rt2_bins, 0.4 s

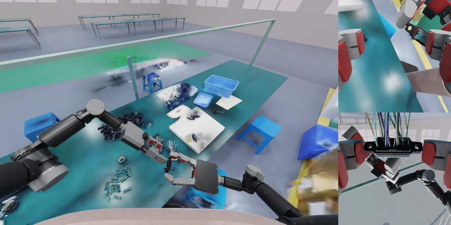R 328 -10 296, 24 97 4, -97 24 4, 86. L 396 29 300, -15 -71 -69, -91 -18 38, 106. Base. Camera 80 -2 953, 71 -1 -70, 0 -100 2

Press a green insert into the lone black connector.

0 128 128 128 128 128 128 59 129 126 128 126 120 121 0 128 128 128
